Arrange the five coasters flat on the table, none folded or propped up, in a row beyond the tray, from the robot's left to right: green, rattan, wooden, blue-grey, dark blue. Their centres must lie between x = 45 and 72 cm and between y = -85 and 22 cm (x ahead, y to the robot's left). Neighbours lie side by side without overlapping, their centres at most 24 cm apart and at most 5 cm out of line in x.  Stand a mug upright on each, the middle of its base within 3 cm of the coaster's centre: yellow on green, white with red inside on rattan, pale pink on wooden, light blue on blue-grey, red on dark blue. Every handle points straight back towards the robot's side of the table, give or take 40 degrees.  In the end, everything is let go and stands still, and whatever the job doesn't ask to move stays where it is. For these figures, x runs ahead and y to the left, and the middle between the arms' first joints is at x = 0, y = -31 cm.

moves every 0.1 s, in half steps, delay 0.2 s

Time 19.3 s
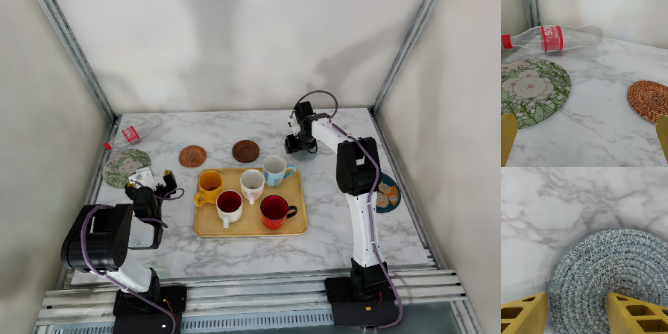C557 R548723420492594533597499526040 L420700377476523594596490527093

R506566466478504491500
R500500500500500500500
hold
hold
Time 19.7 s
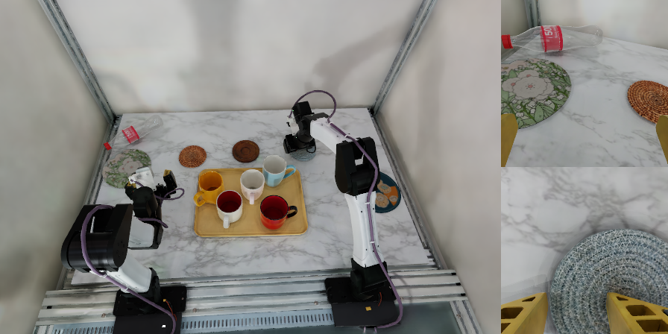C557 R547723421492594533597499526040 L420700377476523594596490527093

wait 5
R500482500
R500462500
R510424494500502500500
R521396489500506500500
R566410463496518498504
R607422441496528498500
R646446424496538498506
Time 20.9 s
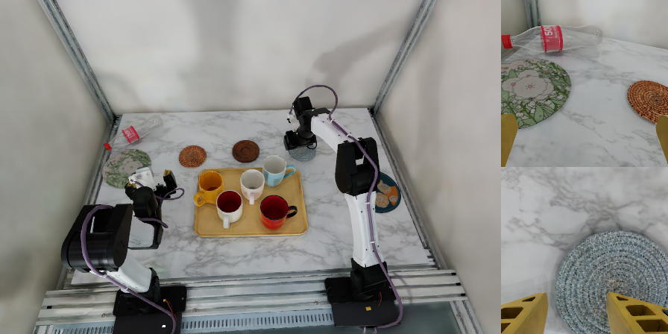C557 R548716420492595531597500525041 L420700377476523594596490527093

R664470421496544498500
R659486429498544498506
R647490437500544496505
R643486442504542496506
